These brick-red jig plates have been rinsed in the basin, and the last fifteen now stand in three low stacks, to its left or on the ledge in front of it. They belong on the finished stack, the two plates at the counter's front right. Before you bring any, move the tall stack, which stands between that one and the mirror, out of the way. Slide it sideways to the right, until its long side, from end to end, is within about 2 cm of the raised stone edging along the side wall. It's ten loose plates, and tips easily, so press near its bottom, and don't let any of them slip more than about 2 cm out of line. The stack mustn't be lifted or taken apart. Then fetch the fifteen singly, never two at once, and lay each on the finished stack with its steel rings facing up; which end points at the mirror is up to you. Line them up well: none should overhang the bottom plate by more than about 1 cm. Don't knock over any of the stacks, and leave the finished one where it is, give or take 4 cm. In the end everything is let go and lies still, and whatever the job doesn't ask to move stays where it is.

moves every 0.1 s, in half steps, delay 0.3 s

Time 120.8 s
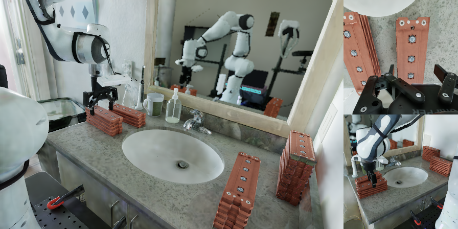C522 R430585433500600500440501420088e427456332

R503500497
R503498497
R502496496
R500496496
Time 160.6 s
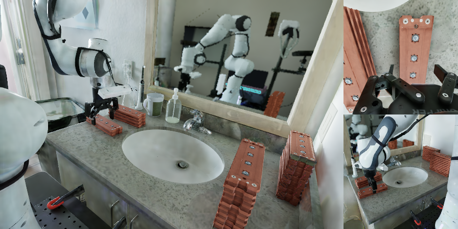C522 R430597434500600501440501420088e429459340

R500496496
R500496496
R500496496
R502496496
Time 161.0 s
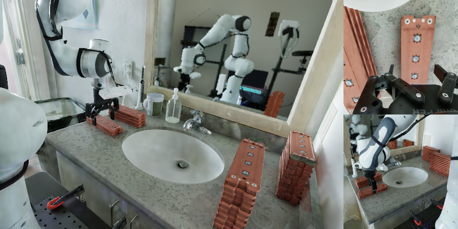C522 R431597434500600500440500420088e430459341

R501496498
R501496498
hold
hold
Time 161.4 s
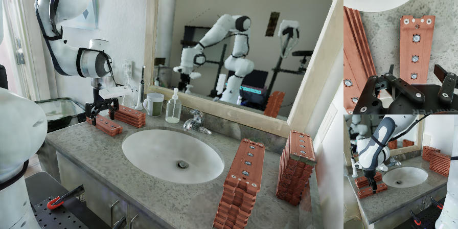C522 R431597434500600500440500420088e430459341

hold
hold
hold
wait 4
R499502497500500500460
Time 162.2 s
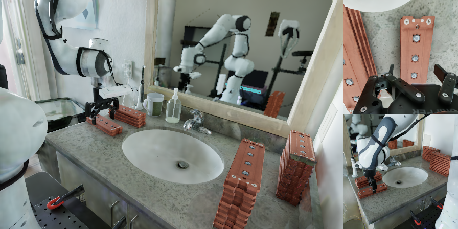C522 R431596434500600500440500420088e430459340

R499502497500500500460
R499502497500500500460
R499502497500500500460
R499502497500500500460
R501502498500500500460
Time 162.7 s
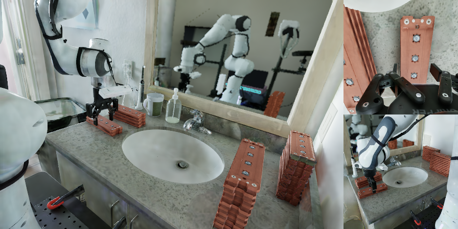C522 R431596434500600500440500420065e430459340

R501502498500500500460
R501502498500500500460
hold
hold
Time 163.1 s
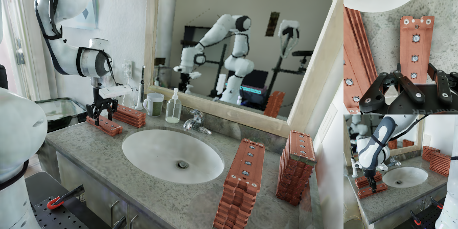C522 R431596434500600500440500420061e430459340

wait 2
R504488495
R508476492
R527454477
R545432465
R575412443502506501490
R593400425504512502490
R608398407505524504490
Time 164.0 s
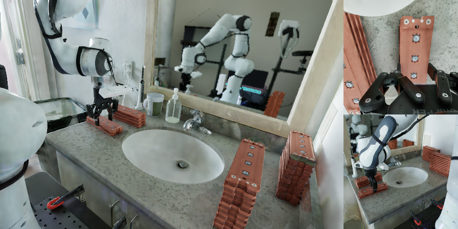C522 R434594431501600499439500421061e429458336

R611402398505532504490
R613410394505542504490
R610416395505550504490
R610422397507556505490
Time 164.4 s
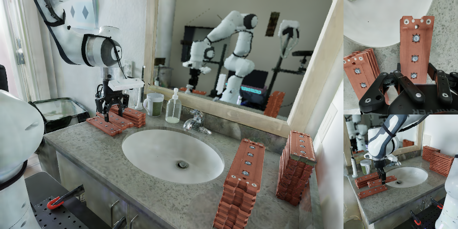C522 R451582419502600498431500428061e428454322

R610426401507562505490
R612430402507566503490
R613434405506566502490
R615436404506566501490
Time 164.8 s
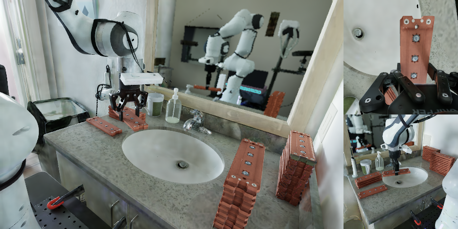C522 R470572402502600497414500448061e425452307

R620440403504566500490
R625442401503566499490
R630444401503566499490
R632444405501566498490
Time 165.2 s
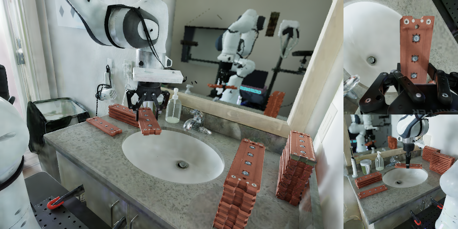C522 R489565385500600499402500480061e422452299

R638444407501566498490
R642446409500564500490
R646450408500560500490
R651460408497552501490
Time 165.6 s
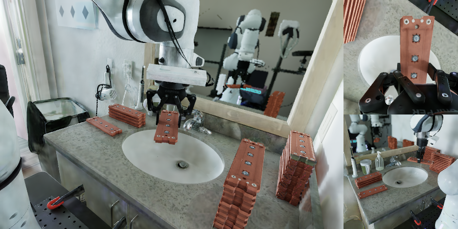C522 R507559368500600500401500513061e420453296

R655468408497544501490
R651480412497532503490
R646488419495522502490
R628502435495510502490
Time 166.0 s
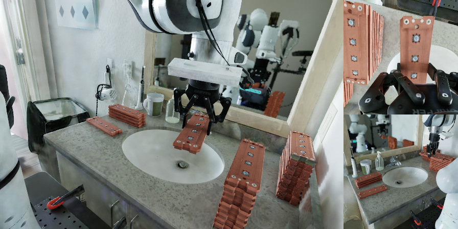C522 R526554351501600502408500540061e423453297

R612512448
R585520469
R566524487
R550514504
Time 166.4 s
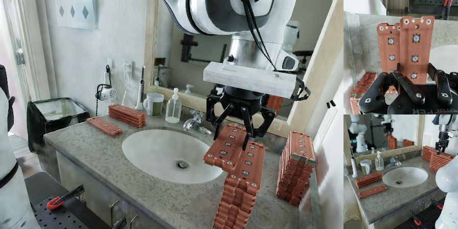C522 R541555338501600500413501550061e431452302

R542502514505498498490
R539494515506498496490
R539494515506498496490
R539494515506498496490
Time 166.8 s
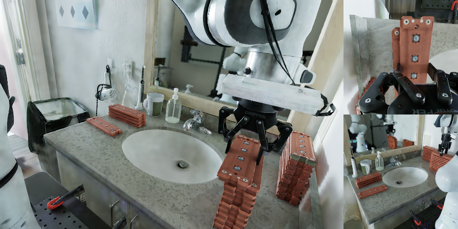C522 R545558334499600497413500549061e437453305

R539494515506498496490
R534496512
R521496507
R509498504
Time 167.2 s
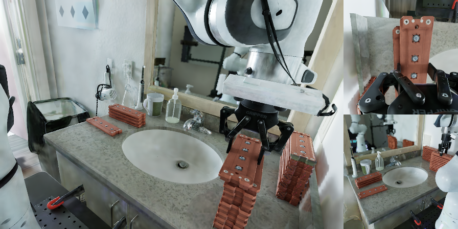C522 R547558335500600499413501549061e438453306

hold
R496496500
R494496499
R493496501
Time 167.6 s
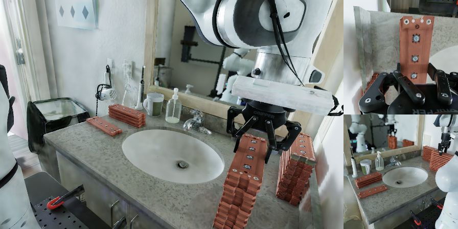C522 R551558336501600499413501549061e440453307

R493498501502500501514
R493498501502500501513
R493498501500500500513
R491498501500500500507
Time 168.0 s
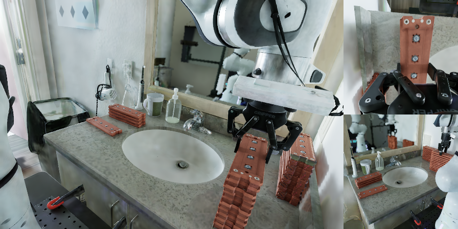C522 R551558336501600500413501549061e440453307

R492500499
R492504499
R491506496
R491506496
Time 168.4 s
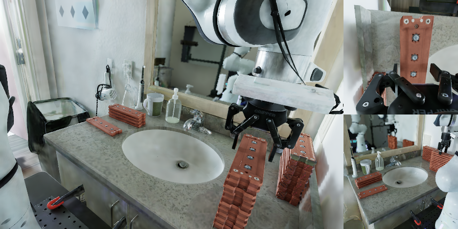C522 R551557337501600500413501549074e440453307

R493504497
R494502498
hold
R495486502499500502514
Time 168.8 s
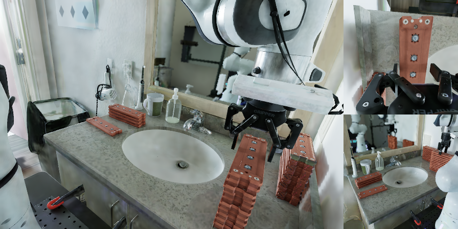C522 R550558336501600500413501549074e440453307

R491472505499500502514
R471460527500500500511
R452452545
R423460578498494499500
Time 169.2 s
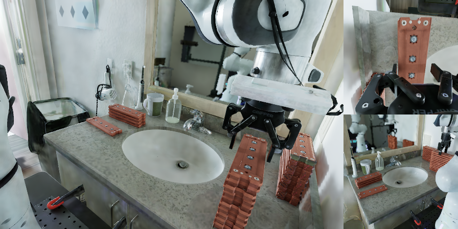C522 R549557337500600500412500548086e438453306

R398474600496490498500
R385496616494478498500
R381510621495470496500
R383522620495460496500
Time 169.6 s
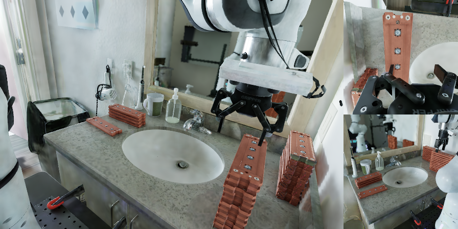C522 R540551347499600502411498545088e433452303

R390528618496452494500
R396534621498446495500
R400538622499440493500
R398542620501438494500
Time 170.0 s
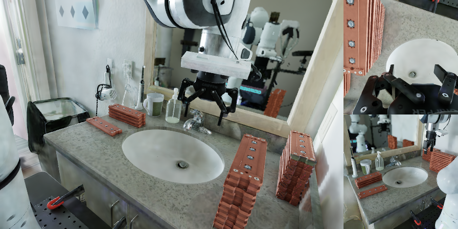C522 R520553367498600501404498526088e427452301

R395546618502436496500
R389552616502436496500
R386556614503436499500
R379562609503436499500
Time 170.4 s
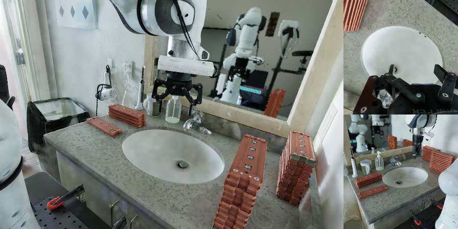C522 R502558385500600499400499495088e426452302

R374566605504436502500
R370570599504436502500
R368574595504436502500
R366576593502438501500
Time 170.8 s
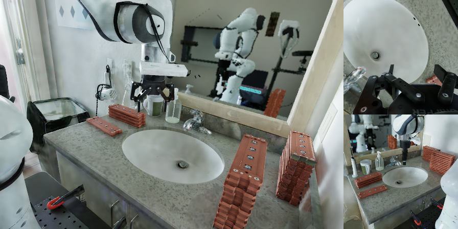C522 R482565401501600499407500462088e426452306

R365580592501440503500
R366586593501450503500
R369590596503458503500
R382592597502470505500
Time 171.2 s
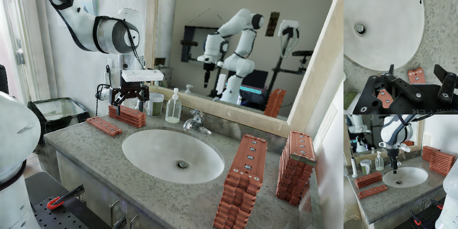C522 R460575412502600499424501434088e427452314

R392592599500478504500
R417590593500490504500
R435588585
R460578568
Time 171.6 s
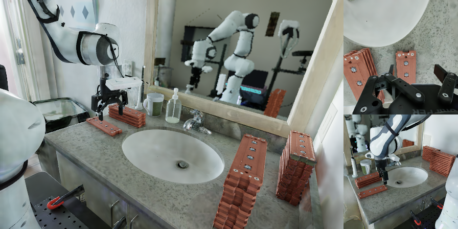C522 R440586422501600500439500421088e428454325

R476566555
R488546543
R494528534
R496514531
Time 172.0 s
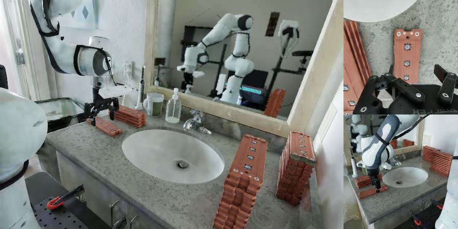C522 R432597429500600499441499420088e429458337

R497508527
R498508525
R497510523
R496510520
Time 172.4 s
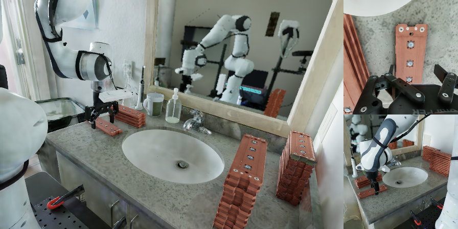C522 R431599431500600499440499420088e430459341

R498510514
R501506509
R505502504
R504500500
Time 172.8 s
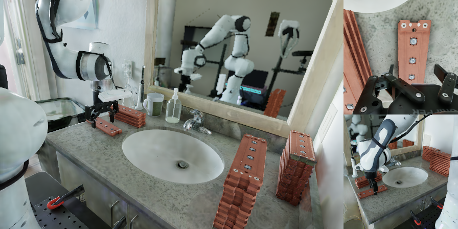C522 R431600433500600500440500420088e430460342

hold
R499496497
R499496497
R499496497
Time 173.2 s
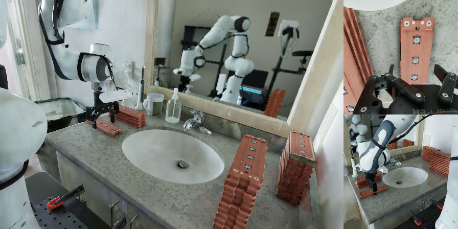C522 R431601434500600500439500421088e430461343

R501498498
R501498498
R501498498
R501498498
R501498498
R501498498
R501498498
R501498498
R501498498
R501498498
R501498498501498498460
R502498496501498498460
R500498496500500500460
R500500496500500500460
R500500496500500500460
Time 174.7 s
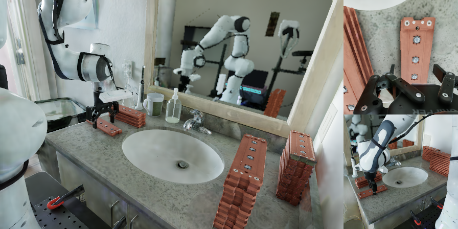C522 R431600434500600500440500420075e430461343

R500502496500500500460
R500502496500500500460
R500502496500500500460
hold
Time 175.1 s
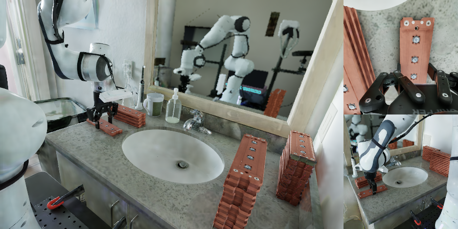C522 R431600434500600500440500420061e430460343

hold
hold
hold
R502488494
R505474493
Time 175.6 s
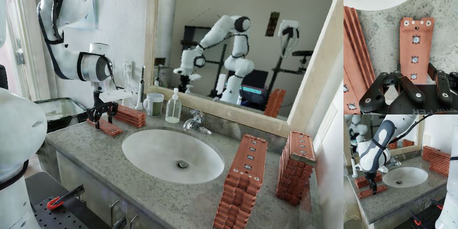C522 R431600434500600500440501420061e430460342

R522448479
R539422469
R569400445499508502490
R591386426499512502490
R606386406501524503490
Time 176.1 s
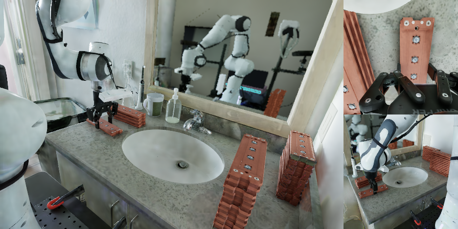C522 R433597432501600500440501420061e430458338

R611390398501532503490
R612400391502542505490
R610408391502550505490
R610414391502556505490
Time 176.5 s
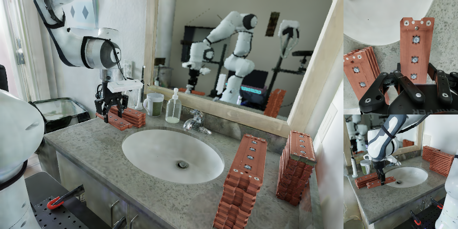C522 R450583420503600499431501428061e428454323

R610420395503562503490
R610424397503564503490
R613426398503566503490
R619428396502566501490
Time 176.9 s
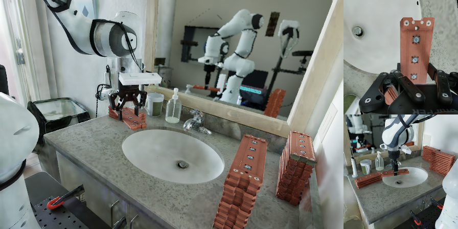C522 R469572403502600499414501449061e425452307

R623430396502566501490
R626434395500564500490
R629436397500564500490
R633438398498564499490
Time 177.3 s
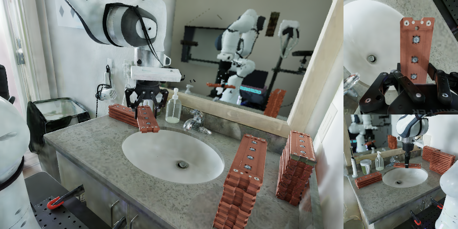C522 R487564386500600500402500481061e421453298

R639438401497566501490
R643440400496562500490
R645444401496560500490
R649454401495552502490
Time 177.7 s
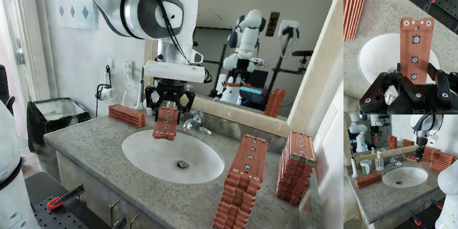C522 R506557369501600502401500514061e419453294

R654462401494544504490
R651474406494532504490
R647482411492522503490
R627496426492510503490
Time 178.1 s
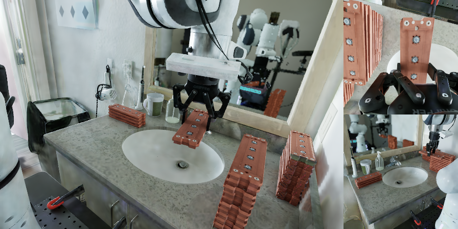C522 R525551352502600503409500541061e422453296

R613506440494502504490
R586516463494498504490
R565522480497496503490
R548512499
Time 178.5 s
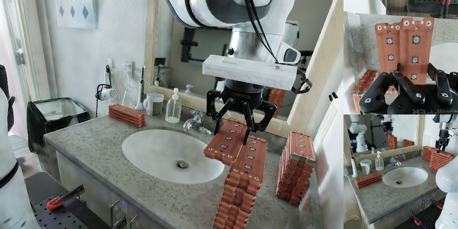C522 R541551338502600501414501551061e430452300

R538502508
R533496510
R533496510
R533496510
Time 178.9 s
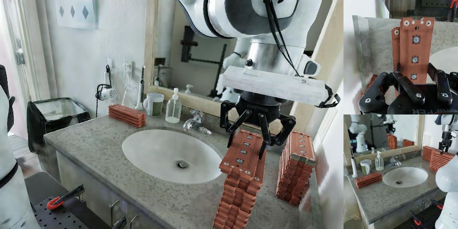C522 R545555334500600499414501551061e435453304

R533496510
R529496508
R522496505
R512496503
R504496502
